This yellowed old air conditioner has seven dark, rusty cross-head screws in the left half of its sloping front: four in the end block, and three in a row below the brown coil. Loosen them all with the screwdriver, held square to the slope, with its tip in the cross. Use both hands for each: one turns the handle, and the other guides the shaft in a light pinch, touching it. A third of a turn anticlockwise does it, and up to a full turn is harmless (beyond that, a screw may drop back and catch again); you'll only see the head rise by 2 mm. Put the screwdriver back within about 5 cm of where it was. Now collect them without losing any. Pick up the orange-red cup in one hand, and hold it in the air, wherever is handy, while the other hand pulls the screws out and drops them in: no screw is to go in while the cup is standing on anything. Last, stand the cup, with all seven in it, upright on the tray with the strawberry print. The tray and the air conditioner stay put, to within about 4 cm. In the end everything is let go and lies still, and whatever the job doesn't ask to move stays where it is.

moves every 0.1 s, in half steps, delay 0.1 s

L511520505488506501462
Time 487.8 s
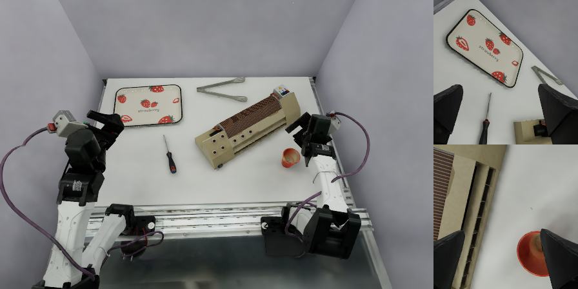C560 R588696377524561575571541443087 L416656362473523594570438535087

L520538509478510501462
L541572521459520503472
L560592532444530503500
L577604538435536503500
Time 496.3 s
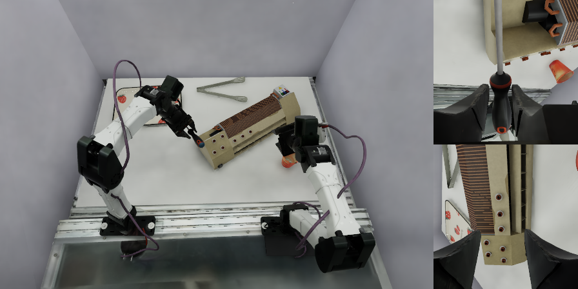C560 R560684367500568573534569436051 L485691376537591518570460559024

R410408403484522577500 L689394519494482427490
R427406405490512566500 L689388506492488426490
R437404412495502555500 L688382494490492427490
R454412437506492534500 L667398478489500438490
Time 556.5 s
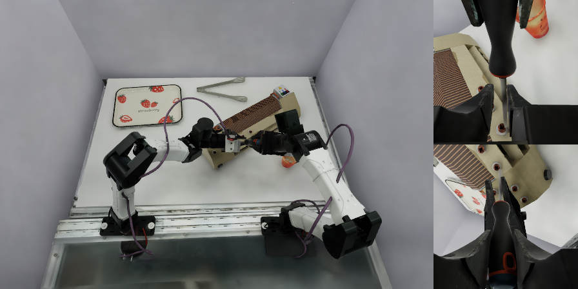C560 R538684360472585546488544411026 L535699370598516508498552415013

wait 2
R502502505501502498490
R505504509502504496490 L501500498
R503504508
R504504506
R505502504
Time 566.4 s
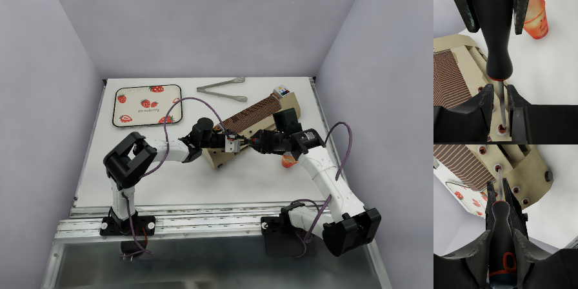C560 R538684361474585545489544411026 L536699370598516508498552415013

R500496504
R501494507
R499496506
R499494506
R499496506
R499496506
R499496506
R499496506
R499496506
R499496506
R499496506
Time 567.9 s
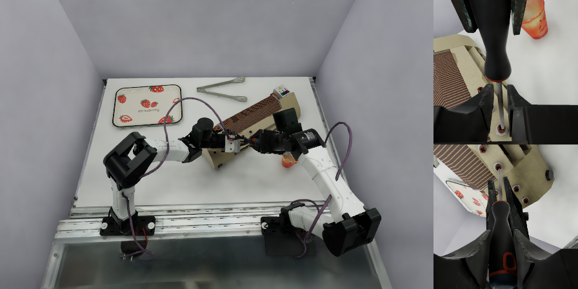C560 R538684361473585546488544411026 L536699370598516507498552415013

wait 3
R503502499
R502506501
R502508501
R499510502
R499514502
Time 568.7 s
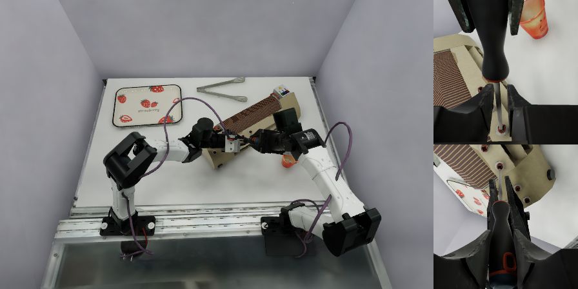C560 R538683362473584546488545411026 L536699370598516507498552415013

R499516502
R498518504
R498520504
R497522505
R497522505
R497522505
R497522505
R497522505
R497522505
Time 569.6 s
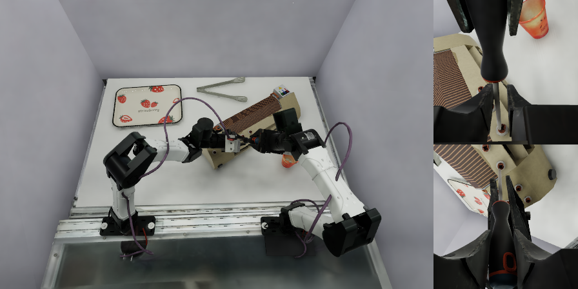C560 R538683362473584547488546412026 L536699370598516508498552415013

R497522505
R497520505
R497520505
R497522505
R497520505
R497516505
R498512504
R500508504
R501504503
R501500503
R502496501
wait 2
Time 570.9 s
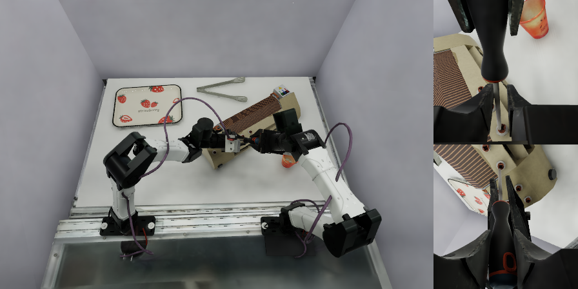C560 R538683362473584547488546412026 L536699370598516508498552415013

hold
hold
hold
hold
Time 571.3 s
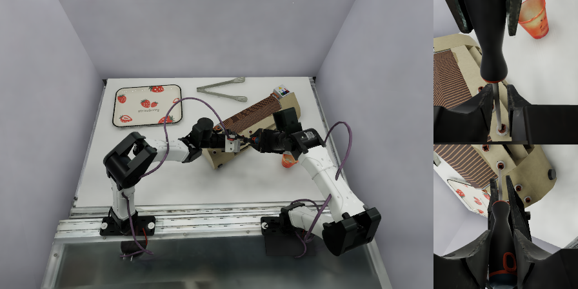C560 R537683362473584547488545412026 L536699370598516508498552415013

hold
hold
hold
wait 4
L501498503500500500495
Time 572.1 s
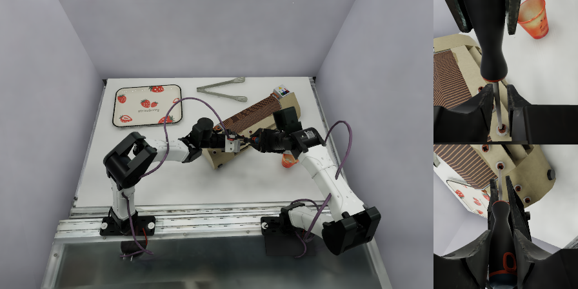C560 R538683362473585546489545411026 L536699370598516508498552415013

R501500498 L500498504500500500495
L500498504500500500495
L500496504500500500495
L502498505500500500495
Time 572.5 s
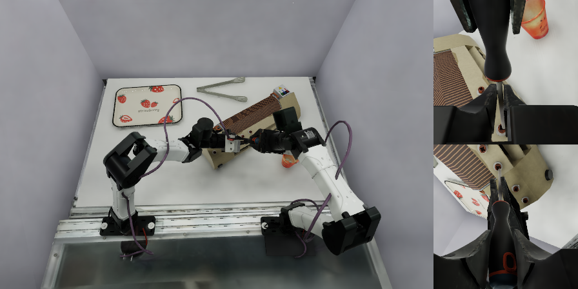C560 R538683361473585545489544411026 L536699370598516508498552415005

R501498503 L502498505
R503498503 L504498506
R504498502 L504498506500500500508
R504498502 L504498506
L504500506
L505500504
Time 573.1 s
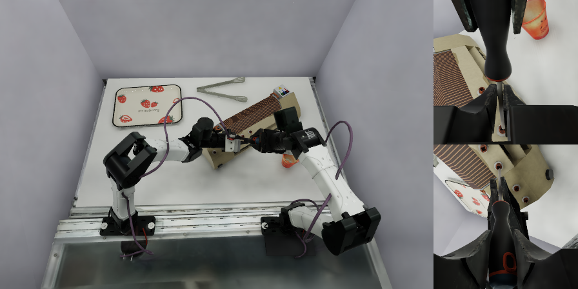C560 R538683361473585545489544411026 L536699370598516508498552415005

L503502503
L503504503
R500504500 L501504503
R498504499 L501504503
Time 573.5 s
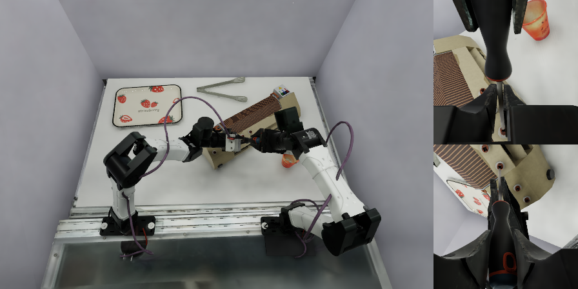C560 R538683361473585546489544411026 L536698370598516507498552415005

R498504499 L499504502
R498504499 L499504502
R498504499 L499504502
R498504499 L499504502
R498504499 L499504502
R498504499
hold
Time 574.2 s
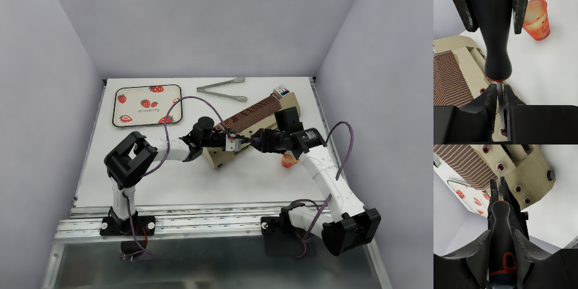C560 R538683362473585546488545411026 L536699371598516507498552415005

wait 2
L499502497
R501502498
R501504498499500497490 L499504497
R499506497 L498506499
R499508497 L497506501
R498510499 L497508501
R498510499496500498490 L497508503
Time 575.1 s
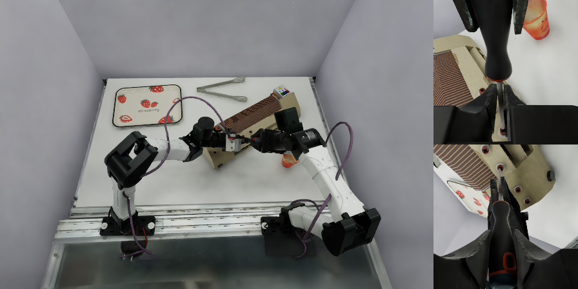C560 R538684362473585546488545411026 L536699371598516507498552414005

R497510501 L495508502
R497510501 L495506502
R497510503 L495506502
R496510505 L495506502
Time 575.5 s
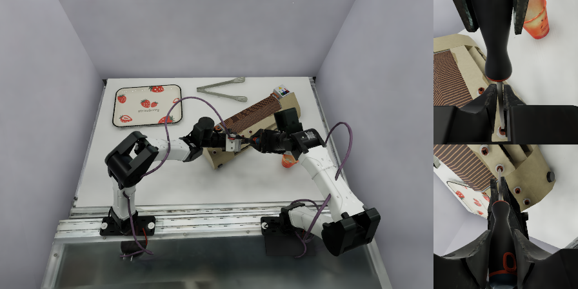C560 R538684362473585546488545411026 L536700371598516507498552414005

R496508505498500499490 L495506502
R496508505 L495506502
R496508505 L495506502
R496508505 L495506502
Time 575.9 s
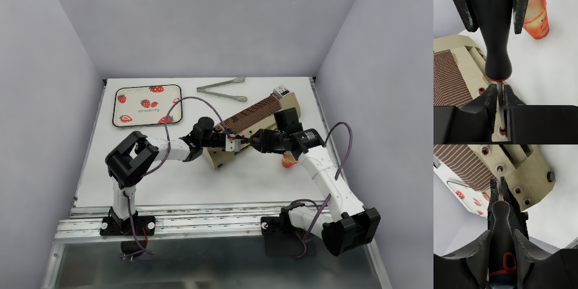C560 R538684362473585546488545411026 L536700371599516507498552415005

R496508505 L495506502
R497508503 L497506501
R498506504 L497504501
R498506504 L497504501
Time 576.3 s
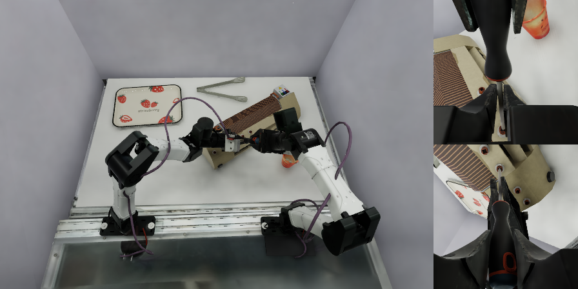C560 R538684362473585546489545411026 L536700371599515507498552415005

R498506504 L497504501
L499504502
L499504502
hold
L499504502
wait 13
R501506498520464476490
R503508493538426451490
R510512493549394432490
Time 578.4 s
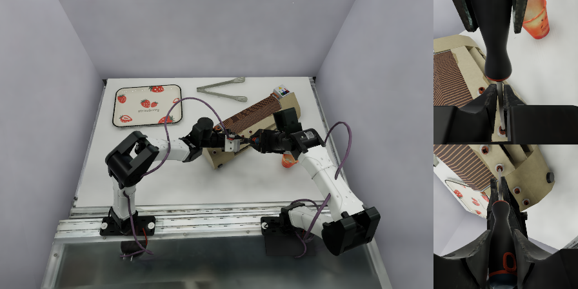C560 R538684362474584547496548412026 L536700371599515507498552415005

R513516495550380420490
R517514501552372412490
R520508505554368406490 L499496502498498499508
R522504510556366403490 L499494502
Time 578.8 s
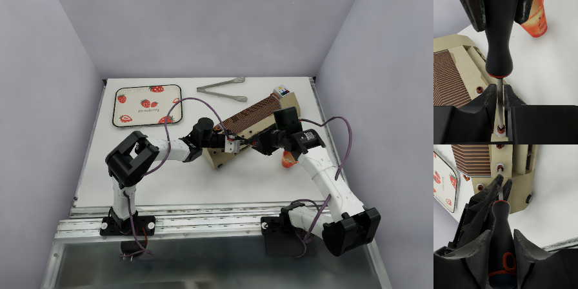C560 R538685361473580553545559433026 L536701371598516506496553415006

R523502513558366399490 L499494502
R521500516558366399490 L500492500
R522498519560366398490 L502492501
R519496522560366398490 L502490501501500498508
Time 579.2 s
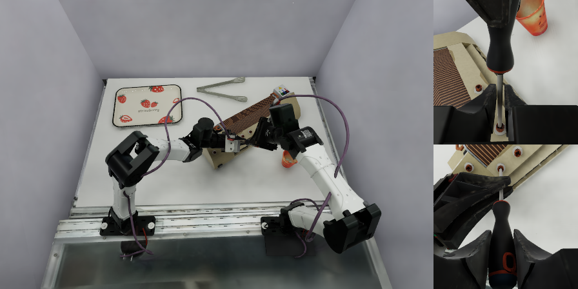C560 R538684362469576558593536503026 L536702371598517507497551414007

R516494523560366398490 L503490499
R512492521562366399490 L501490498
R510492522564366400490 L502490496
R504492520563366401490 L502490496
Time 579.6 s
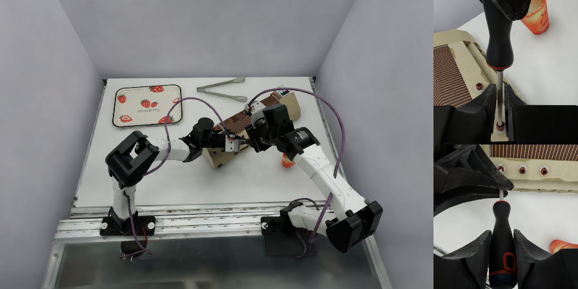C560 R538684362463574556576489565026 L535702372598518508498551414007

R501492518565364402490 L502490496
R498498514564362404490 L504490495
R493498510566360405490 L503490493
R490500507561366411490 L503492493
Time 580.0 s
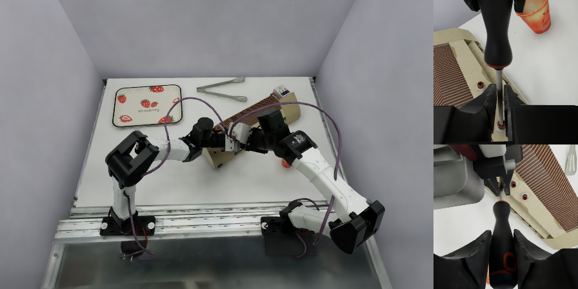C560 R537684362459575551510448585026 L535702372598518509499551414006

R490502502557372419490 L503492493
R493504501541408440490 L503492493
R498504499528438462490 L503492493
R503506499509478484490 L503492493
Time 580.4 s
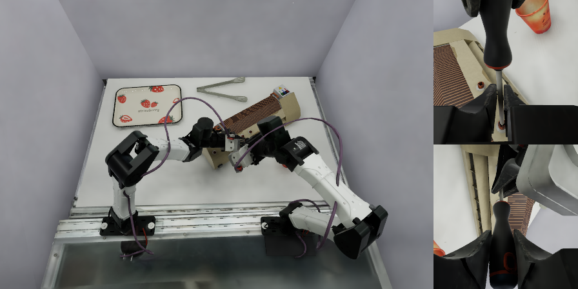C560 R537684361459578547450437559026 L535702372598517509499551414006

R507508499497504501490 L503492493
R511508494491512505490 L504492495503502499529
R514508489490510502490 L504492495503502499529
R516502483491508500490 L501492498503502499521
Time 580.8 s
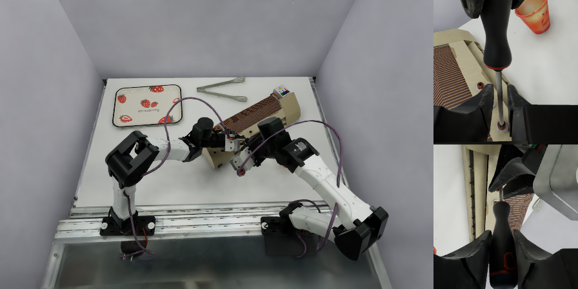C560 R537684361459578547446437556026 L535702372598517508498551414023

R519494478492506498490 L500494500
R520490481491514505490 L499494502
R520486481489522510490 L501494503
R520486481478550529490 L503496503
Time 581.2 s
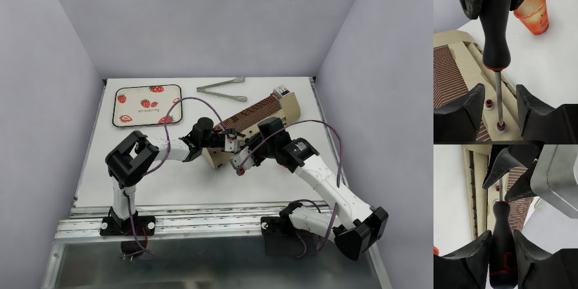C560 R537684361459578547448437558026 L535701371598517508498551414034

R519486482467576547490 L504496502
R513486482455600563490 L506498501
R507486481449616573490 L505496503
R493482481445626580490 L501494503500500500500
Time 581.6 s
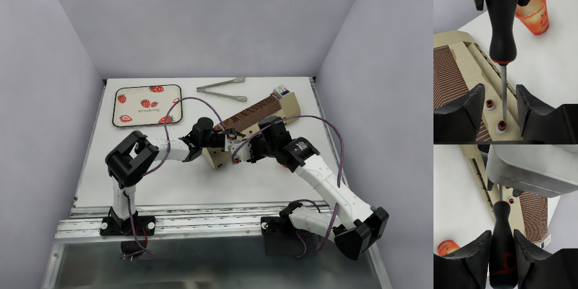C560 R538684360459577550475438575026 L535701371598517508498551414034

R483474484445632585490 L497492501
R475466486446638588490 L489488499499502502500
R472462489445640589490 L481482498
R468458492445642591490 L473480496
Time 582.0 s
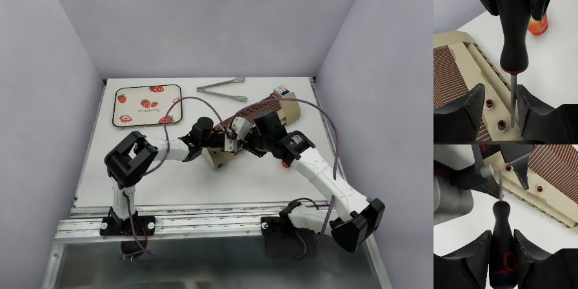C560 R536685359462576553542464583026 L535701371598518507497551414034

R468458494445642591490 L466484497
R466456497445642591490 L460494501
R468456498443640590490 L456502504496498505500
R470458504443638590490 L462502502
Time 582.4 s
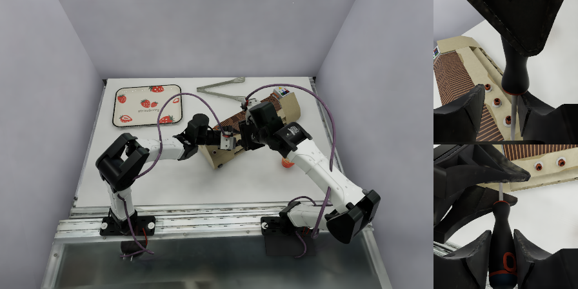C560 R529681360469576557593514533026 L531695370599516506497552415034

R471458506445638591490 L464500501
R476462509448630588490 L471498500499500502500
R482466511451622583490 L478496496
R493472510464590563490 L483498494
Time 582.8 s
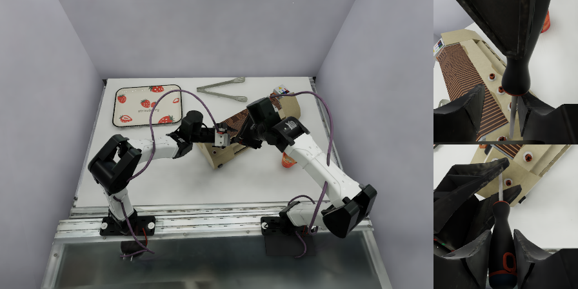C560 R525678361475579555581549468026 L526693372598517508498551414034

R499476506477560545490 L488500492501502498500
R502482505493522519490 L486502491
R505490503504496502490 L483504490
R508492502504490495490 L485504493501502498495
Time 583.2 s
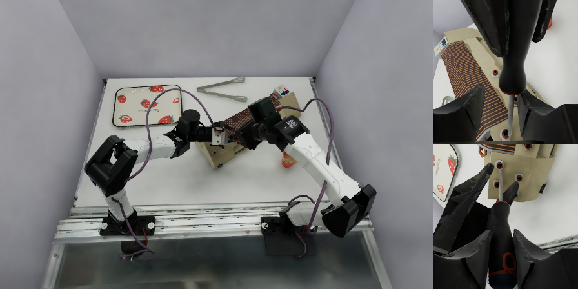C560 R523678362475581553559556442026 L524691372598517508498552414034

R509494500504490495490 L490506498501500498495
R512496499502494496490 L492508503500498500495
R511498496 L493510506500498500495
R511498496 L493510506500498500495
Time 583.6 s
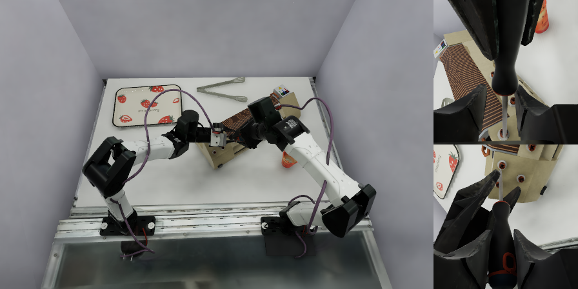C560 R523677363474580554562557445026 L523691371598517507497552414029

R511498494 L493510506500498500495
R512500492 L493510506500498500495
R512500492 L493510506500498500495
R510500492 L496508505500498500495
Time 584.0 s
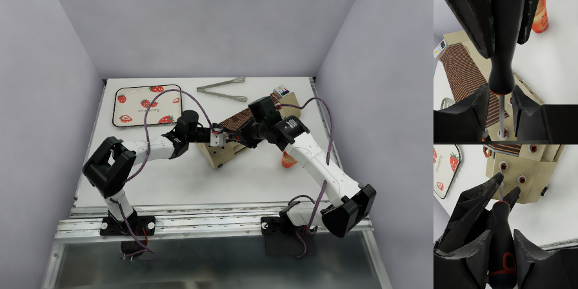C560 R523677363474580554562557446026 L523691371598516507498552415022

R510500492 L497506501500498500495
R508500493 L501506498500500500495
R508498493 L501506498499500502495
R507498494 L502504501497500501495
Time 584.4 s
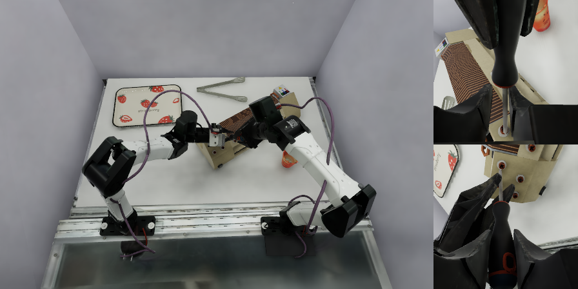C560 R524677363473580553563557446026 L522691371598516508498552415016

R507498494 L502504501
R506498496 L501504503
R504500495 L501502503
R503500497 L500504504
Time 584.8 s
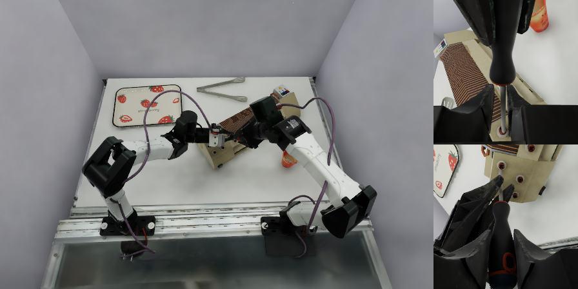C560 R524677362473580554562557446026 L522691371599516507498552415012

R503500497 L500502504
R503500497 L500504504499498502495
L500502504500498500495
L500502504500498500495
L499500506500498500495
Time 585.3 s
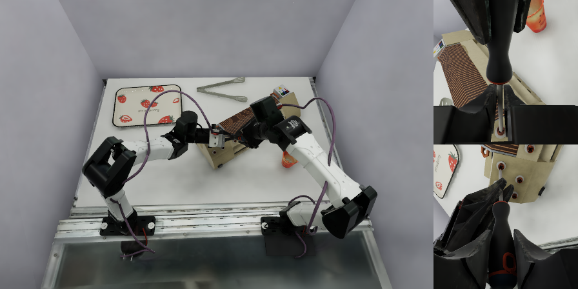C560 R524677362474580554562557446026 L522692370598516506497552414006

L499500506500498500495
L499500506
L499500506500496500508
L499500506
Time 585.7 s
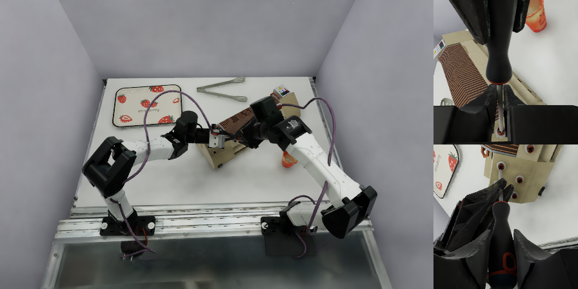C560 R524677362474580554562557446026 L522692370598516506496552415005

L499500506
L499500506
L499500506
L499500506
L499500506
L499500506
L499500506
L499500506
L499500506
L500502504
L500502504
L500500504
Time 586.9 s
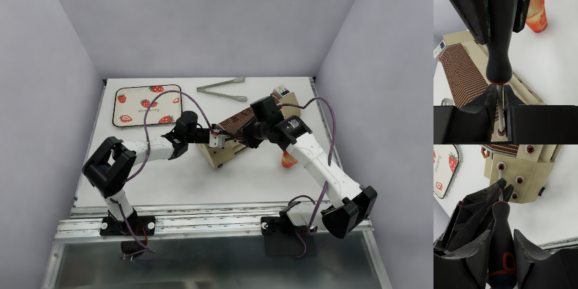C560 R525677362474580554562557446026 L523692370599516506497552415006

L498502504
L498502504
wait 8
R496498498484532519490
R494496499471564539490 L501502503
R495494502461586555490 L502504501
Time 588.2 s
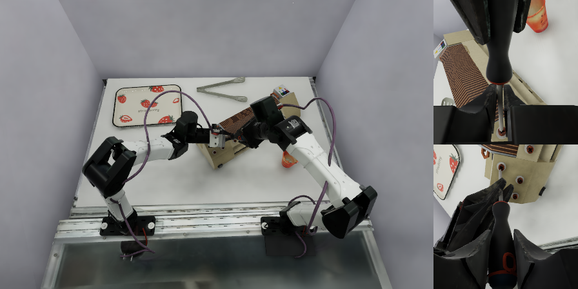C560 R525677363475580554558557442026 L523691371598516507498552415006

R496494505461594561490 L503504499500502500508
R498496504468576551490 L503504497
R501502498474556541490 L504504495
R500504496490526522490 L504500491500506500500
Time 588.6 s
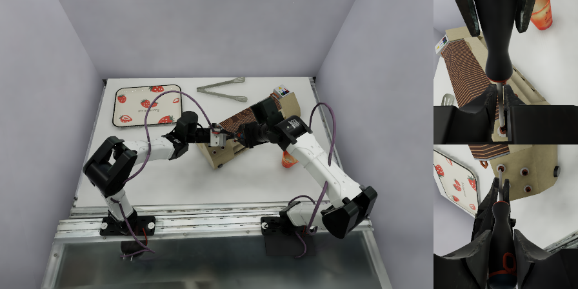C560 R525676363477584549518554418026 L523692372598516510500552414006

R499508493499500506490 L504500486500508500500
R499506493503492499490 L504498486501510498500
R501506494503492499490 L504496486501510498500
R499508493503494499490 L504498486501508498500
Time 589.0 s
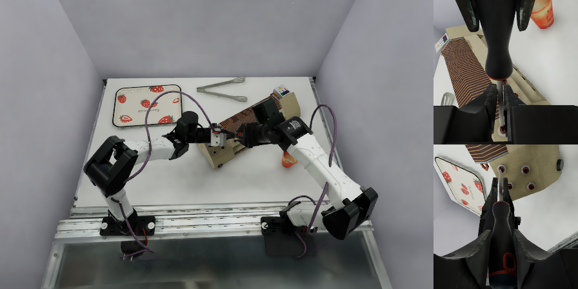C560 R525676363476584549511552415026 L523693373598516511501552414005

R499508493 L504496486501508498500
R499506493 L504496486501508498500
R500506496 L503496488501508498500
R500506496 L502496490503506499500
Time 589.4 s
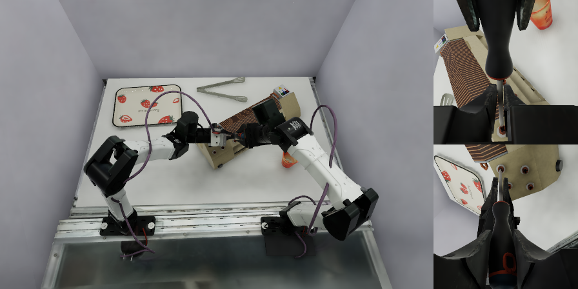C560 R525677363476584549512553416026 L523693372598516509500551414006

R498506499 L502496492
R497506501 L501496494
R497504501 L500496496
R497504501 L500496496
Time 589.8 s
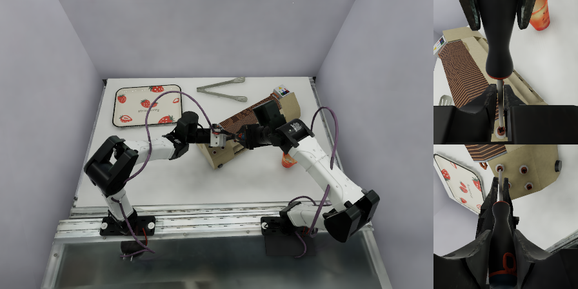C560 R525677362476583550512553416026 L523693372598516508499551414006

R497504501 L502496496
R499504502 L502496496
R499502502 L501494498
L501494498
L501494498
L501494498
L501496498
L501496498
L501496498
L501496498
L501496498
L501496498
L501496498
L501496498
L501496498
L501496498
L501494498
L501494498
L501494498
R499500502 L501494498
R497498501 L499494497
L499492497
R497496503 L498492499
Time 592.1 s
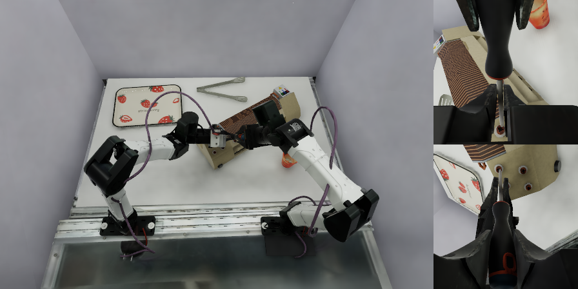C560 R525677362476584549513553416026 L523694372598517508498551414005

R497496503 L498490499
R497496501 L498490499
R497494501 L498490499
R497494501 L498490499
R497494501 L498490499
R497494501 L498490499
R497494501 L498490499
L501492498
L502496496
